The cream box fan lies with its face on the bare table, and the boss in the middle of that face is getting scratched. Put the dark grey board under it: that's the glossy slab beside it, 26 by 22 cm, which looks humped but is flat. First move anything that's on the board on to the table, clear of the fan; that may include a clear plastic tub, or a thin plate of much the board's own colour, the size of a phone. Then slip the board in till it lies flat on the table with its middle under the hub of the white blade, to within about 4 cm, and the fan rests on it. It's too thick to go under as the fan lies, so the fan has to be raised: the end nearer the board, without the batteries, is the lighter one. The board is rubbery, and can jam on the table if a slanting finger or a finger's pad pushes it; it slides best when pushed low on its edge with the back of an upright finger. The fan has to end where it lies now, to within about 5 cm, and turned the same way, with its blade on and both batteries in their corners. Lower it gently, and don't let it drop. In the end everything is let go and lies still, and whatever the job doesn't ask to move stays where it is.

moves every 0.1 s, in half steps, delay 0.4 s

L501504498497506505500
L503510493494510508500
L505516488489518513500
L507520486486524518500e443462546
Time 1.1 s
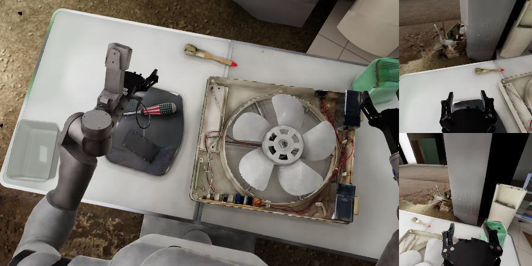C578 R601677313493526596600501507070e584695181 L464708343528557578594500466071e407698228

L505520488487526522500e436450558
L501522487487526524500
L505522485485526522500
L503522487485526522500
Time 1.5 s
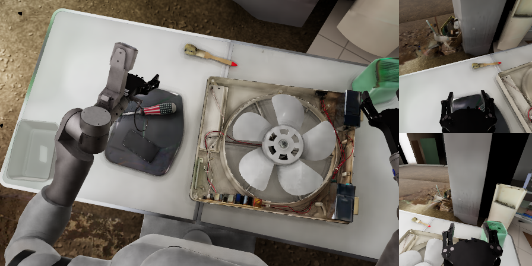C578 R601677313493526596600501507070e584695181 L466712340532566568588505453071e401693234

L504522489485526522500
L502522489485526524500
L500520490487526524500
L500520490487526522500
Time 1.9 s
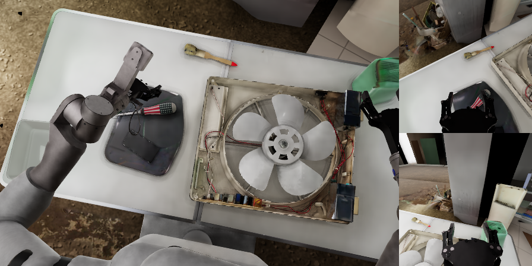C578 R601677313493526596600501507070e584695181 L468717335534578553576511436071e391681246

L502522489485526522500
L500520490485528524500e504418569
L500518492487528524500
L499516494487526522500
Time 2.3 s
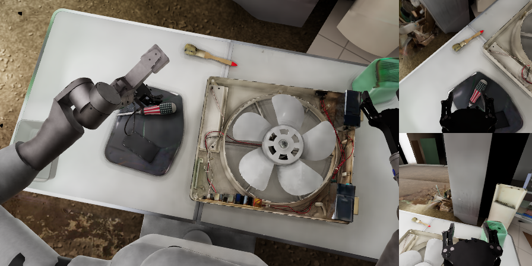C578 R601677313493526596600501507070e584695181 L469721332531587539563513423071e386668258

L504518491487526522500
L502518491487526522500
L504518489486524520500
L503516493488520519500
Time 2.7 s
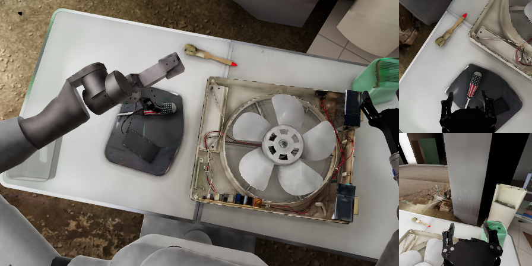C578 R601677313493526596600501507070e584695181 L470726328523595523544511411071e388654271

L503512495491516514500e536454539
L503510497494514510500e532454531
L496508501495514512500
L499510496493514512500
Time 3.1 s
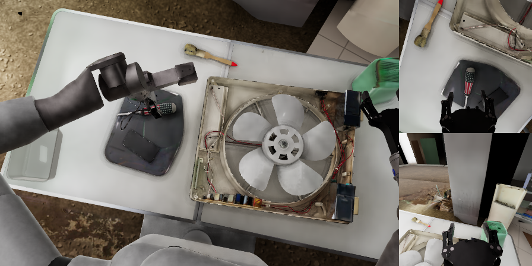C578 R601677313493526596600501507070e584695181 L471731324512599508525505403071e395645281

L502508500496510509500
L502506500496508507500
L500506498496508507500
L498504500497504505500e519478512
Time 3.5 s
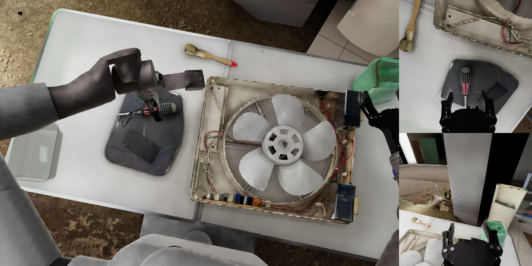C578 R601677313493526596600501507070e584695181 L471733323505600503515502401071e401639287

Le510482506
L497498507
hold
hold
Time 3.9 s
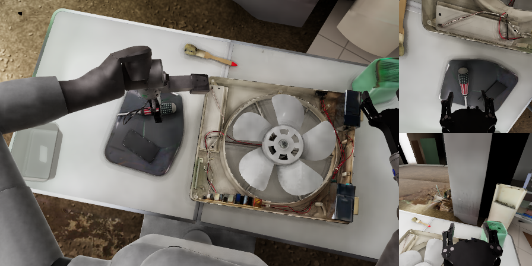C578 R601677313493526596600501507070e584695181 L472734322502600499511499401071e405636289

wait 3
L499522504500500500486
L499544506500500500486
L499552502500500500491
L498546500
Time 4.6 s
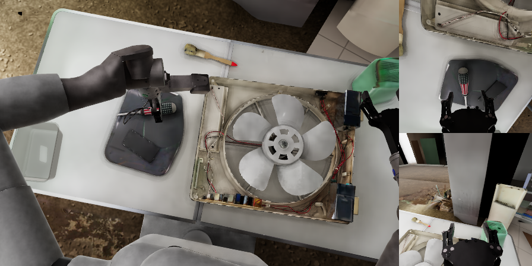C578 R601677313493526596600501507070e584695181 L472734323501600500511499401071e406636290

L498536500e516506508
L500530502e518500508
L497522505
L499514502
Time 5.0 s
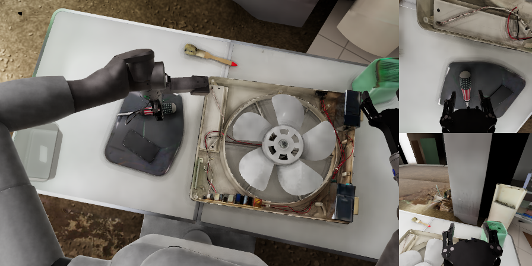C578 R601677313493526596600501507070e584695181 L472742324502600500511500401057e408638290

L500514498
L500516498
L500518498
L500518498e514498505
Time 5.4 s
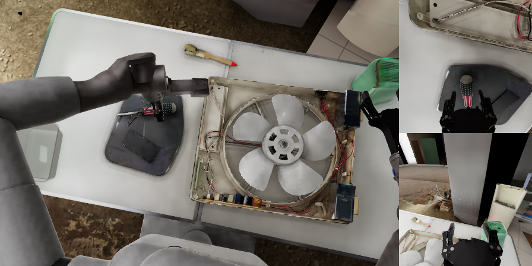C578 R601677313493526596600501507070e584695181 L472746325502600500511500401057e410639291

L500514498e514494507
L496504501
hold
hold
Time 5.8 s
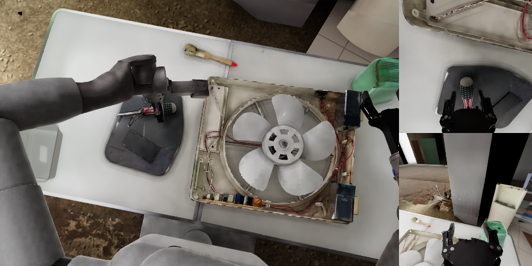C578 R601677313493526596600501507070e584695181 L472750324502600500511500401057e411640292

hold
hold
L500500500500500500462
L500500500500500500462
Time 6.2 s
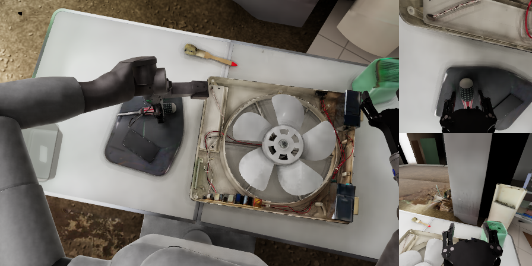C578 R601677313493526596600501507070e584695181 L472750325502600500511500401057e412640292

L500500500500500500474
L500500500500500500488
L500500500500500500488
L500500500500500500488
L500486500
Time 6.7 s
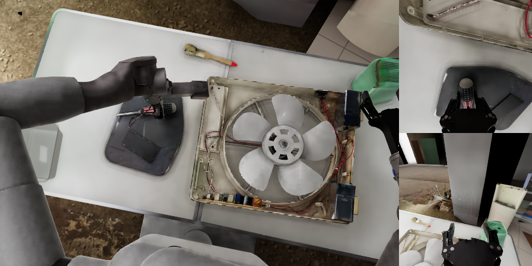C578 R601677313493526596600501507070e584695181 L472750325502600500511500401031e412639292

L500470500
L488458509
L477454518
L475464522
L479476517e498470499
L487490507e502480501
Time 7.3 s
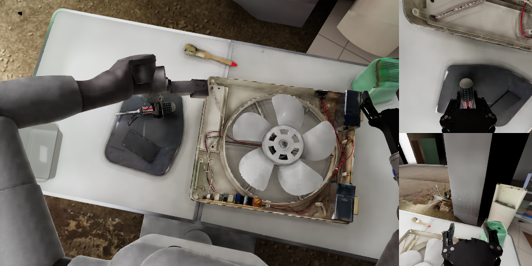C578 R601677313493526596600501507070e584695181 L470744326502600500511499401031e410636291

L493496506
hold
hold
hold
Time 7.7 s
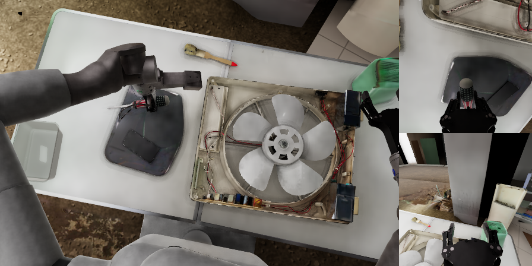C578 R601677313493526596600501507070e584695181 L466740328502600500511500401031e408632291

L484500512500506500490
L467500524500512500490
L446500540500514502490
L437502546500516502490
L437502546500514502490
L436502544500514502490e479510491
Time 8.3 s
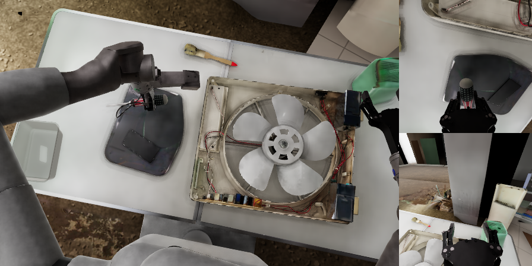C578 R601677313493526596600501507070e584695181 L463741331502600500504499400031e408629290

L434502544500516502490e477516489
L436504542500516500490
L461502526500510500490
L459504526500508500490
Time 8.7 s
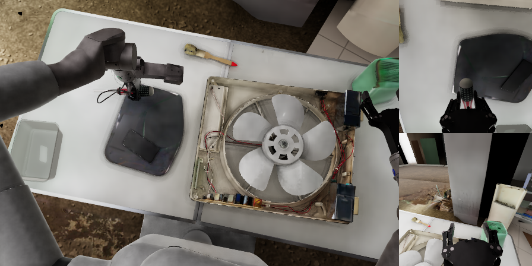C578 R601677313493526596600501507070e584695181 L452741339501600500492500400031e406628289

L449504535500516500490
L433504545500516502490e491524496
L455504527500508502490e491524496
L462512523500506498490
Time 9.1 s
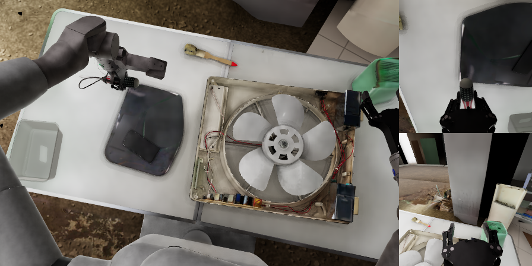C578 R601677313493526596600501507070e584695181 L442741346502600499480500402031e404631288

L461516526500512498490
L452518530500508502490
L471512517
L482518510
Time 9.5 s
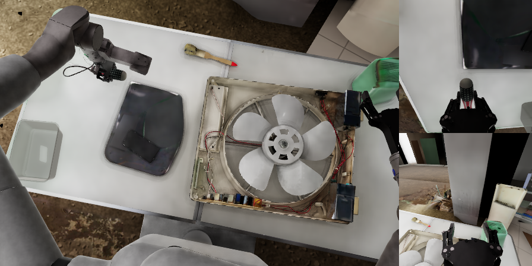C578 R601677313493526596600501507070e584695181 L432742352502600499471500404031e404634288

L485524508
L487526505
L489520505
L493516506
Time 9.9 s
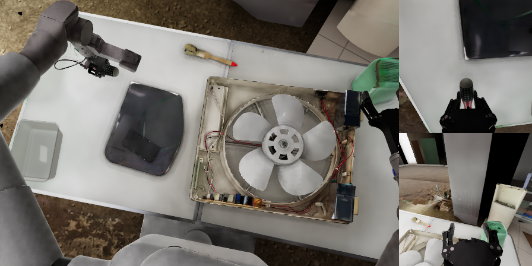C578 R601677313493526596600501507070e584695181 L427746356501600500468500405031e406637289

L495514505
L495514503
L495514503
L495514503
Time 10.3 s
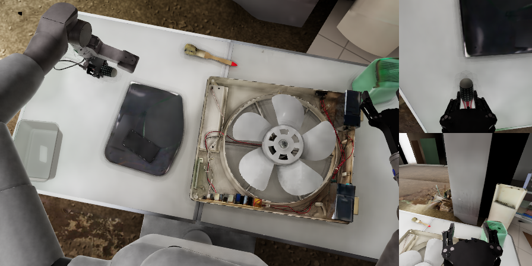C578 R601677313493526596600501507070e584695181 L425749357501600499468500405031e407640290

L499510502
L498504500
hold
hold
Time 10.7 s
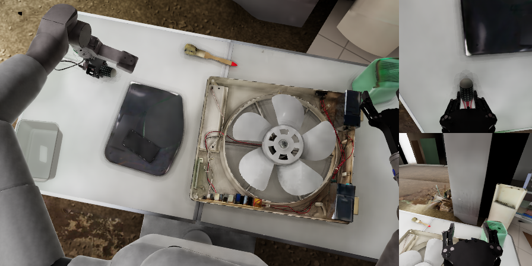C578 R601677313493526596600501507070e584695181 L424752358501600499468500405031e409642290

L500500502500502500540
L500500502500502500540
L500502500500500500531
L500502498500500500511
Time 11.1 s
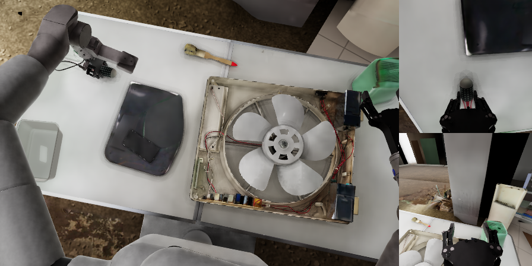C578 R601677313493526596600501507070e584695181 L424752358501600499468500405035e409642291

hold
hold
hold
hold
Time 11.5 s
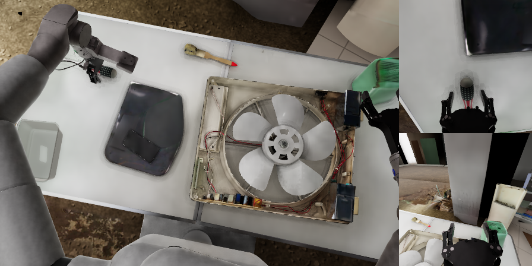C578 R601677313493526596600501507070e584695181 L424752358501600500468500405070e409642290

L500476500
L500452500
L511434479500502500500
L526430453500506498500
L537454438499508496500
L539478437499508496500
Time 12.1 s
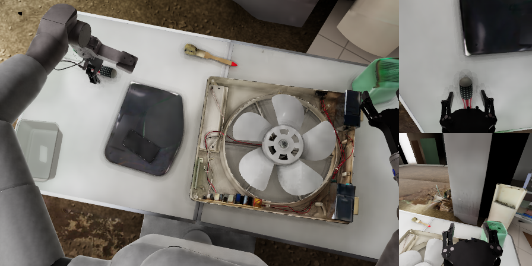C578 R601677313493526596600501507070e584695181 L424748358501600499468500405070e406639289

L538494434497508497500
L524496455e473502480
L524496455499504496500e472504478
L534494443499504496500
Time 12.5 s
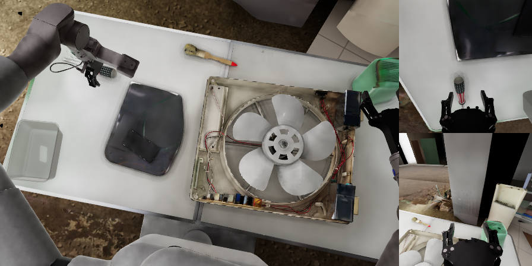C578 R601677313493526596600501507070e584695181 L430739347502600499464500407070e398631284

L539494431497508497500
L526496455499506496500
L522496456500506498500
L528494446500506498500
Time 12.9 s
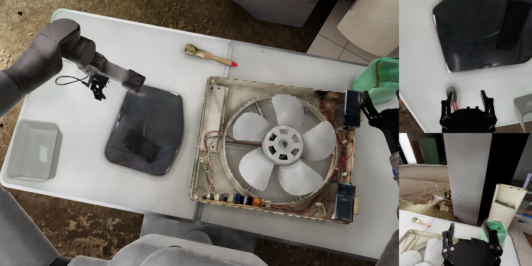C578 R601677313493526596600501507070e584695181 L435738336504600498461499408070e393630280

L538494434497508497500
L524496455
L524496455500504498500e487508487
L528496446500506498500e484510483
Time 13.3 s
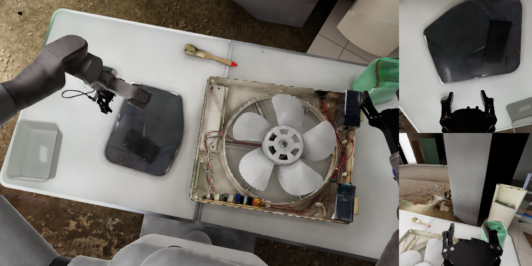C578 R601677313493526596600501507070e584695181 L442737324506600497456500410070e389629276

L537496430497508497500
L526498453
L523498460497504497500
L521498458
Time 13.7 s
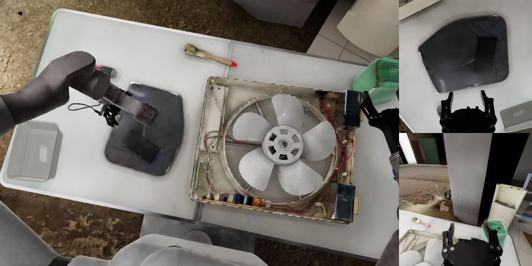C578 R601677313493526596600501507070e584695181 L446736316507600496453500412070e387630274

L520496456498504499500
L518498465
L514498472500504498500
L510500481
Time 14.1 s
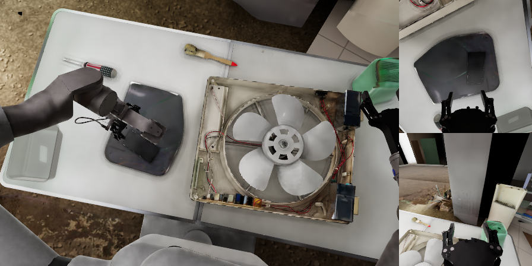C578 R601677313493526596600501507070e584695181 L452735305508599495450500413070e385630272

L507500484
L505500485
L507500484
L507502484500502500500
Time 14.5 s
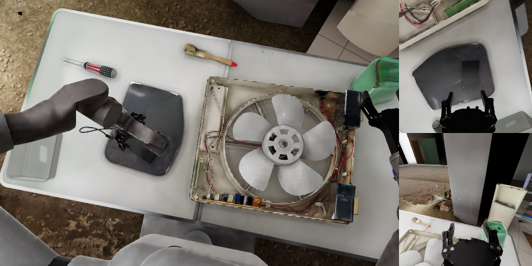C578 R601677313493526596600501507070e584695181 L455735301509599494448500414070e384630272

L507500484
L505500485
L502502491
hold
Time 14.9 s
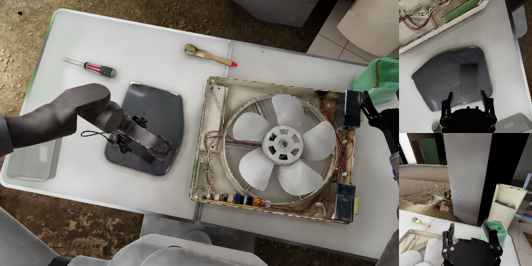C578 R601677313493526596600501507070e584695181 L456735298510599494448500415070e384630272

hold
hold
hold
L498518499500502502500
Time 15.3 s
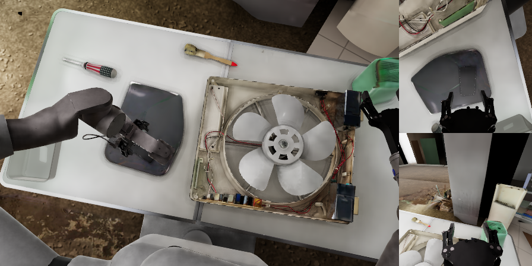C578 R601677313493526596600501507070e584695181 L457735297510599494448500415070e385631272

L496536499503502505500
L493550497504500509500
L493550496502500510500
L493542496502500508500
L494534499503500505500
L496520499
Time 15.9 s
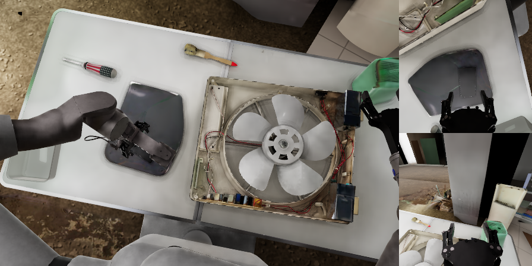C578 R601677313493526596600501507070e584695181 L456740297506600497447501415070e386632274

L498516499e502518501
L499516502500500502500e502518501
L498518500
L498516500501500504500
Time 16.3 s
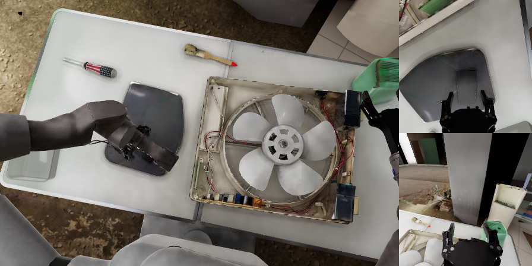C578 R601677313493526596600501507070e584695181 L455747296503600498447500415070e389635277

L499512502
L499512502
L497514503
L498512500
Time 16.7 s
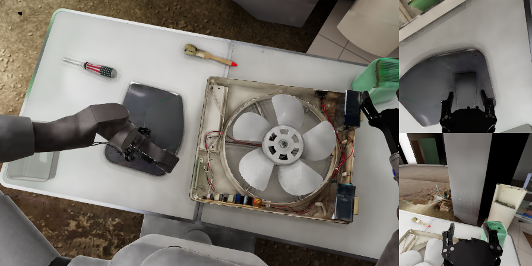C578 R601677313493526596600501507070e584695181 L455751296501600499446500416070e390638278

L498506500
L498504500
L498504500
L498504500
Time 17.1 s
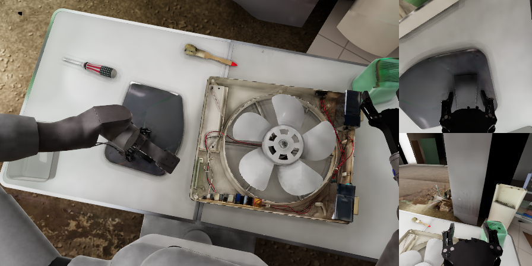C578 R601677313493526596600501507070e584695181 L455752296501600499447500416070e391638279

L498504500
L498504500
L498504500
L498504500
L498504500
L498504500
L498504500
L498504500
L498504500
L498504500500500500470
L498504500500500500470
L498502499500500500477
L498502500500500500490
L498498499500500500490
L498498499500500500490
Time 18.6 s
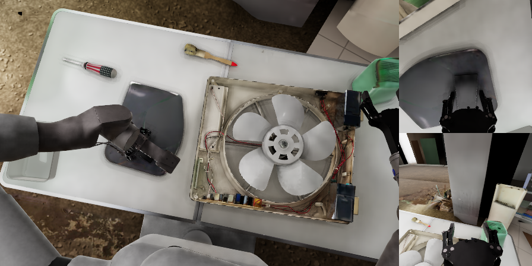C578 R601677313493526596600501507070e584695181 L455752296501600499447500415051e391638278

L496484499
L497470503
L485462506
L471460507
L468470505
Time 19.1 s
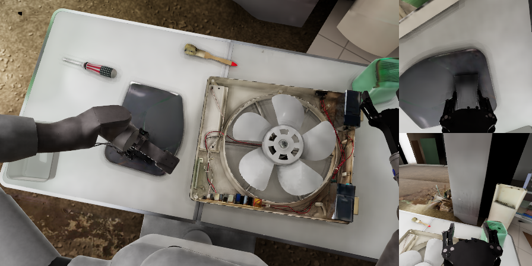C578 R601677313493526596600501507070e584695181 L455751295501600499447499416051e390637277

L477480506
L488490503
L496496501
hold
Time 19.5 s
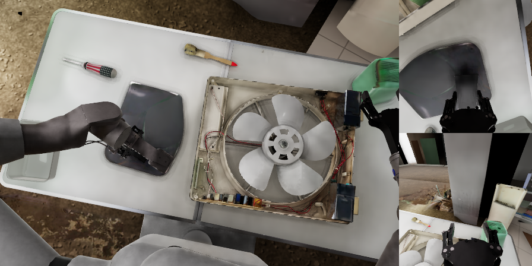C578 R601677313493526596600501507070e584695181 L450744296501600499446500416051e386634273

hold
hold
hold
R496502499493498497500 L492500502500508500490
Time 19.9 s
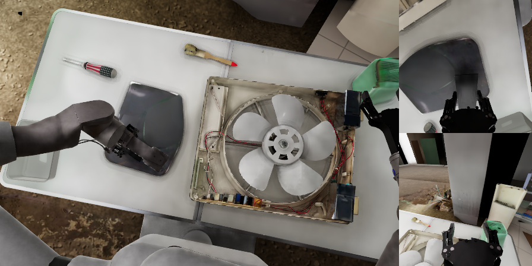C578 R601677313493526596600501507070e585695182 L449743296501600499447500415051e384633271

R492506500486494495500 L486500501500516500490
R485504499482490492500 L476502504500524500490
R484506500475488491500 L470502505500530500490
R482504500472486488500 L465504506500532502490e479508470
R482502500472486486500 L465504506500534502490e478512468
R482504500471486488500 L466504504500534500490
R482506500471486488500e577434537 L464502504500534500490
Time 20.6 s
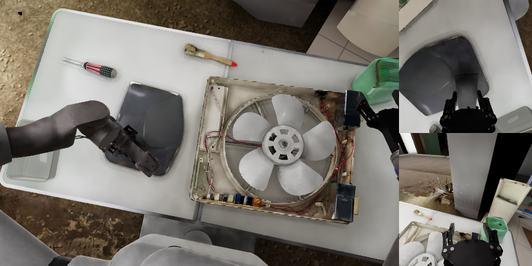C578 R598680313488543590599499514070e594690185 L444743297501600499429500429051e381633267

R484504500472486486500e575424538 L464502504500534500490
R487508499470486485500 L465504506500536500490
R485506499470486487500 L465504506500536500490
R493508497470488485500 L465502506500534500490
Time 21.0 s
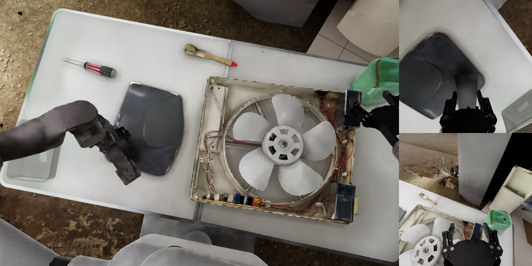C578 R594682312483562577597496525070e608678192 L437744297500600499413500451051e378633262

R493506497470488485500 L465502506500534500490e488510476
R496502501472488484500e533370554 L465504508500534500490e488512476
R496500501469488483500e521368561 L466504506500534500490
R496500499465486482500e509354574 L466504504500534500490
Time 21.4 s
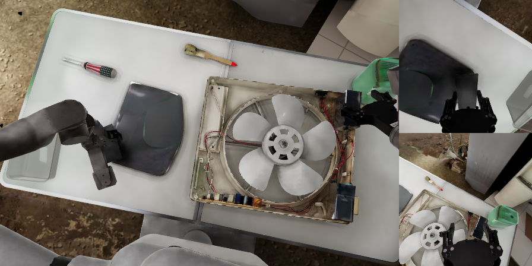C578 R589685311481579559593496536070e621658200 L430744298500600499403500477051e375634258

R499500496458484479500e498330585 L466504504500534500490
R503502493453484476500e484316596 L466504506500534500490
R517498492455486474500e475318592 L472516505500520500490
R533490492461490472500e467328580 L480526503500506500490
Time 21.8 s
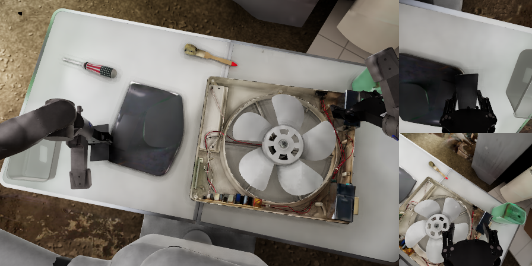C578 R584687311480587546590497544070e625641209 L423745299500600499400500505051e374635255

R548484495467496473500e465350562 L485528497
R549480499478500476500e465382543 L487524499498502500490
R532480507492500485500e476432520 L492514500
R507492504497498495500 L494512499
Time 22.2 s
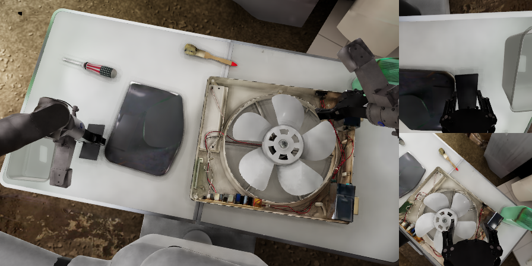C578 R578691310481595525584503554070e623626220 L418748300500600500402500518051e373635254

R500498502497498497500 L494514499
R498500500495498497500 L492516500
Re482468512 L494516501
R498500500495498497500e482466512 L494516501
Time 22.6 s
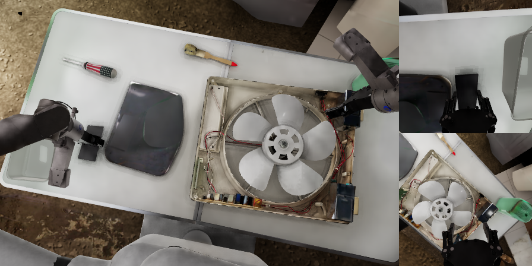C578 R583688310489598517584500554070e619612226 L417751300500600499402500519051e374635255

R503496503 L496510499
L496506499
hold
hold
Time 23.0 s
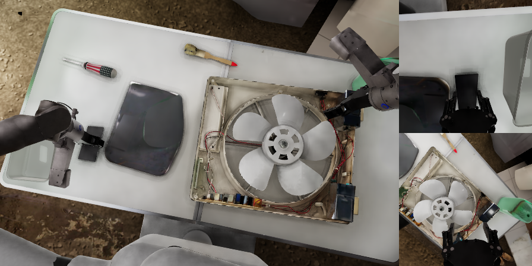C578 R582688310490599514583501555070e617608228 L416754300500600499402500519051e374636256

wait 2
R491502498500492500466 L500500500500500500520
R483504496500486500466 L500500500500500500520
R468506493500476500478 L500478500500500500515
R459510491500468500495 L500456500
